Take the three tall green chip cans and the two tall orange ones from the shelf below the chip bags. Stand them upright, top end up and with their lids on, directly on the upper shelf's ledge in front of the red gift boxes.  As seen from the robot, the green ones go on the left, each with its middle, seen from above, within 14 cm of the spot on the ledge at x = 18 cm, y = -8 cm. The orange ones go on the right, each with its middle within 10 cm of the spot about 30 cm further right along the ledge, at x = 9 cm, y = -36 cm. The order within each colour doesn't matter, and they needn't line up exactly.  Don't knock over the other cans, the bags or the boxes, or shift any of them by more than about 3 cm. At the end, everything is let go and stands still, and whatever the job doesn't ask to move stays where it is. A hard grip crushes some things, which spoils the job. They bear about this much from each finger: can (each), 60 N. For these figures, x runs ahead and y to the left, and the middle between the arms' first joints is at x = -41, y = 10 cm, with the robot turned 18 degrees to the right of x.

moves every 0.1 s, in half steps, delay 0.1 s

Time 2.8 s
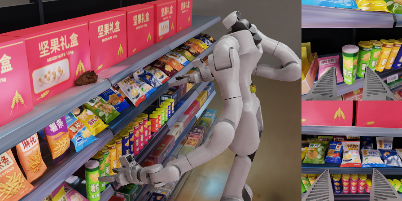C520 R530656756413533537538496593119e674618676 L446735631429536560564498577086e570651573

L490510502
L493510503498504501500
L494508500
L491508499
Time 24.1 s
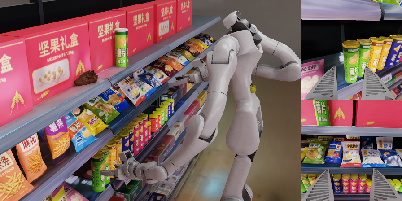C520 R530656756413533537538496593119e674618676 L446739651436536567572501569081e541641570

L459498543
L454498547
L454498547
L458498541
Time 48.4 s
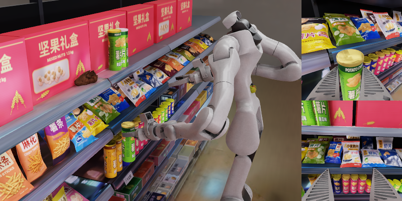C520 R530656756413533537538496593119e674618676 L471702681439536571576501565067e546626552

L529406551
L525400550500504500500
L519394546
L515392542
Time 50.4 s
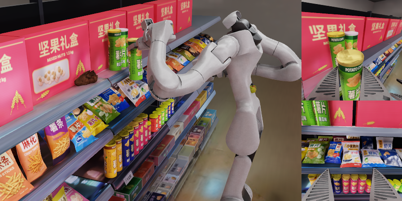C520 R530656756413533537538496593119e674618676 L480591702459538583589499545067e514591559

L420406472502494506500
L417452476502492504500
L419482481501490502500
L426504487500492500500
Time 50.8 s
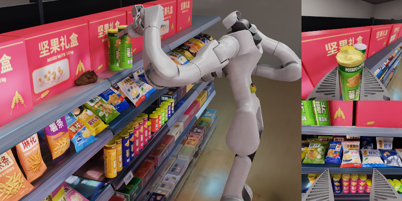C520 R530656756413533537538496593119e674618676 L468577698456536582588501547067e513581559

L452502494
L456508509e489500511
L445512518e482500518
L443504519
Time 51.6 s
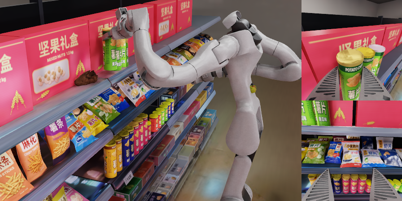C520 R530656756413533537538496593119e674618676 L448582701453537580587501550067e508584564

L477502507
L482498503
L490502502
L494508502
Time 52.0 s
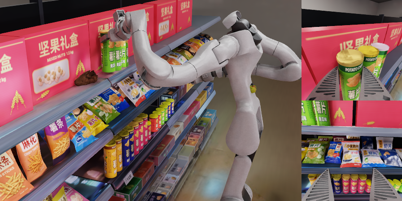C520 R530656756413533537538496593119e674618676 L445584702453537580587501550067e507583565

L494510502
L496508502e506494493
L494508500e508492493
L493506499
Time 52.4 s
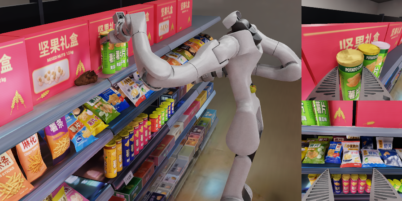C520 R530656756413533537538496593119e674618676 L445586703454537580587501550067e508583564

L496502500
hold
hold
hold
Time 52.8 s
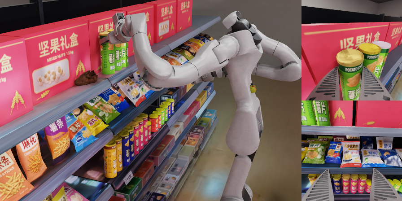C520 R530656756413533537538496593119e674618676 L445586703453537580587501550067e508583564

L498500501500500500516
L498500501500500500516
L498500501500500500511
hold
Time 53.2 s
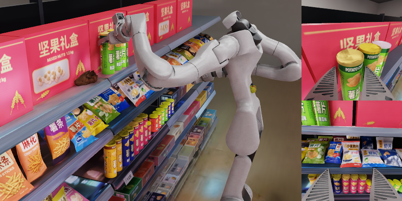C520 R530656756413533537538496593119e674618676 L444587703453537580587501550080e508583564

hold
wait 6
L514500477
L526500453
L544520450
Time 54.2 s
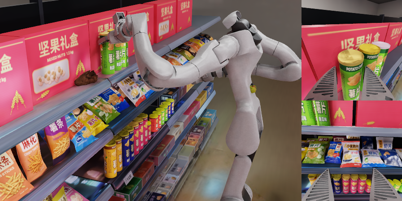C520 R530656756413533537538496593119e674618676 L445586701453536581587501550081e509583562

L553538455497504497500
L558548461496506495500e552526464
L557556470496506495500e534552478
L566580486494510491500
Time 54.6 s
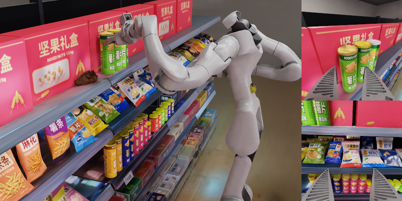C520 R530656756413533537538496593119e674618676 L455586691454534582587502548081e522583552

L568580492493512494500
L545556495496508495500e513544495
L541558494496506495500e512550497
L544558491497508497500
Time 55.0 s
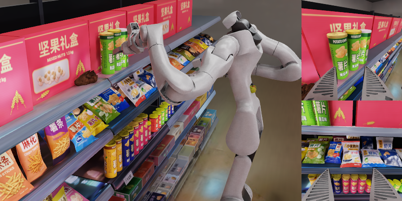C520 R530656756413533537538496593119e674618676 L464596689459538583590501543081e527592550

L553572492496510495500
L537554496498508494500
L524556497498502496500e535520486
L517566493500496500500e544526482
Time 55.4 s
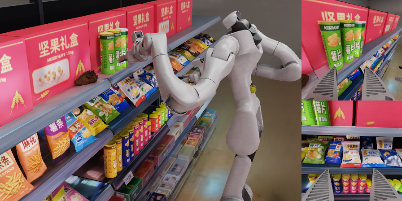C520 R530656756413533537538496593119e674618676 L471606687463539585592501539081e531604549

L526586494
L523558499
L514554498500498496500
L502564495e536526494
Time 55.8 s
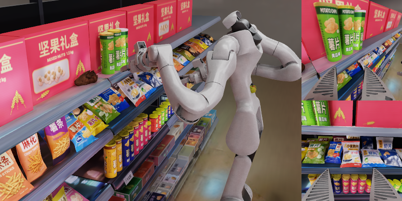C520 R530656756413533537538496593119e674618676 L473618685461539584591501542081e539610547

L508576499501496497500e545530493
L511554500
L513552499
L504562498500498500500
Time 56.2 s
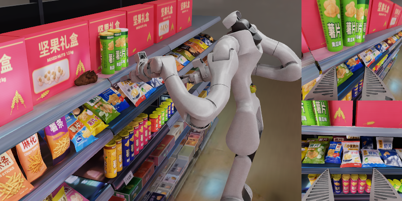C520 R530656756413533537538496593119e674618676 L473629685459539582590500544081e545615546

L508576499499496498500
L510548498
L508548499502498499500
L504560498
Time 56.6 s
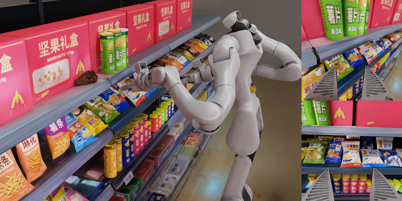C520 R530656756413533537538496593119e674618676 L473641684457540581589501546081e550618546

L505576496501496497500
L502550495
L500548496501496497500
L497560497502496499500
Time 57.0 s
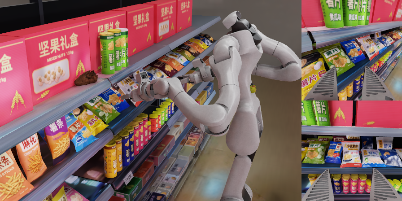C520 R530656756413533537538496593119e674618676 L473652683456539581588501548081e555620545

L500574496502494499500
L500546496
L498546494500494500500
L494560496500492500500
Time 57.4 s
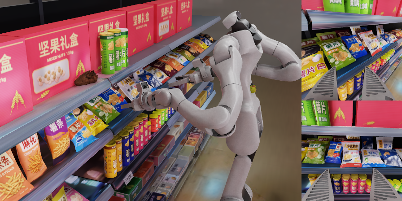C520 R530656756413533537538496593119e674618676 L473665683453539579586501551081e558623546

L495572493502492499500e521532515
L493544494502494499500e520524511
L497546497502494499500
L495558498501492502500
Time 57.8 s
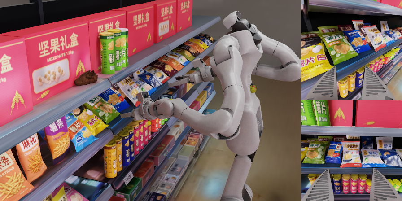C520 R530656756413533537538496593119e674618676 L472677682450539577584501554081e561628548

L491570495503490501500
L491542495502494499500
L491542495500492500500
L490556497501492502500
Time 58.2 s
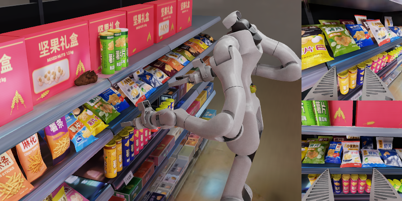C520 R530656756413533537538496593119e674618676 L472689682446538575581501558081e563632551

L492570497503490501500
L490540496503492501500
L490542497503492501500
L490556497501492502500
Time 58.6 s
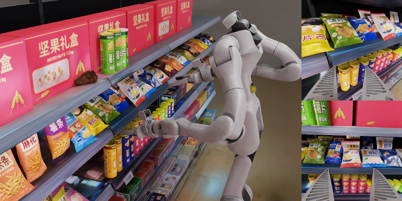C520 R530656756413533537538496593119e674618676 L471700682442538572578500562081e565637555

L490570496500490500500
L488540496501492502500e512524525
L485542500503494501500e508526529
L482556503503494501500
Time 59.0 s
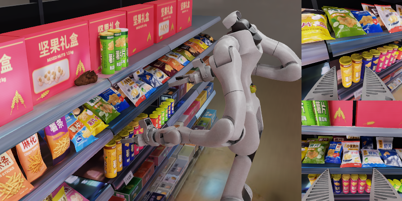C520 R530656756413533537538496593119e674618676 L470711681439538570575501566081e567642560

L480568504502492499500
L484538502
L478538505
L473548509
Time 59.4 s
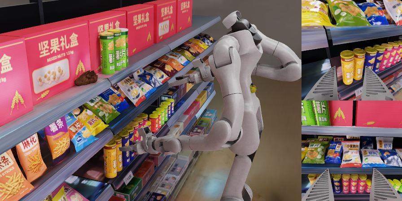C520 R530656756413533537538496593119e674618676 L467723682436537568573500569081e566647568

L471550509
L473536509
L483516505
L484512504
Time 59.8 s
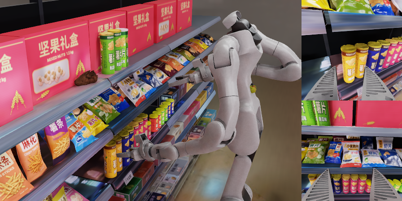C520 R530656756413533537538496593119e674618676 L464732683436537568573500569081e562651574

L487518505
L485518506
L487512505
L489508505
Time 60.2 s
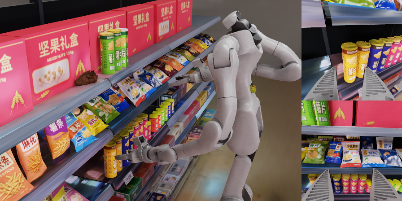C520 R530656756413533537538496593119e674618676 L461736684436537567573500569081e559652577

L491508504
L493508503
L493506503
L493506503
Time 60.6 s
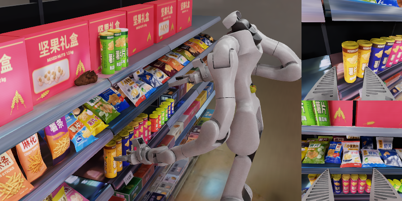C520 R530656756413533537538496593119e674618676 L460738685436537567573500569081e557653580

L493506503
L496502502
hold
hold
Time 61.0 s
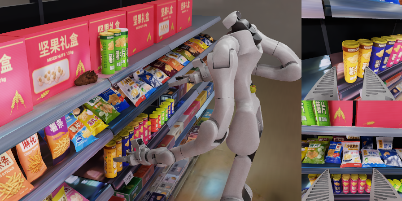C520 R530656756413533537538496593119e674618676 L459740685436537567573500569081e556653581

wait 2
L484498515
L471498529
L459498543
L454498547
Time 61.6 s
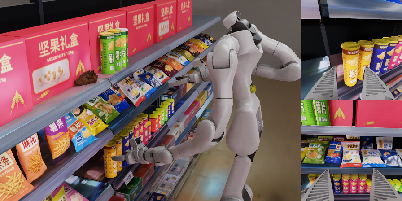C520 R530656756413533537538496593119e674618676 L455739689436536568573500569081e553654584

L453498545
L458498539
L474498526
L479498522
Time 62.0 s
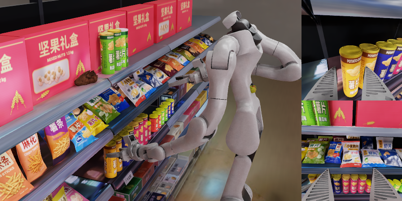C520 R530656756413533537538496593119e674618676 L448739696436537568573500569081e547654592

L482502520
L484498515
L486498512
L487500512
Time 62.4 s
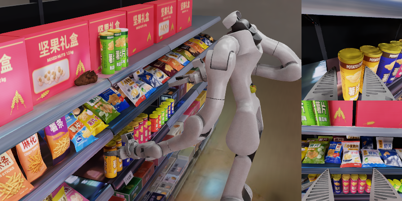C520 R530656756413533537538496593119e674618676 L445739700436537567573500569081e543654596

L488498513
L493498509
L497500503500500500495
L498500501500500500495
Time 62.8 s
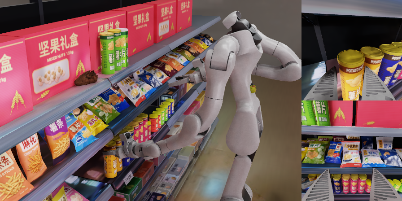C520 R530656756413533537538496593119e674618676 L443739702436537567573500569081e541653598

L500500500500500500490
L501500502500500500490
L500500500500500500490
L500500500500500500490
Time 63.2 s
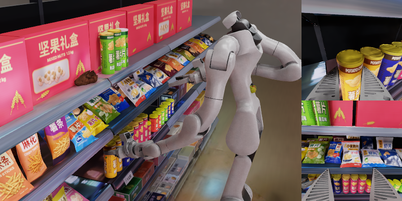C520 R530656756413533537538496593119e674618676 L443739702436537568573500569068e541653598

L500500500500500500495
L500500500500500500495
L500490500500500500495
L500480500500500500505
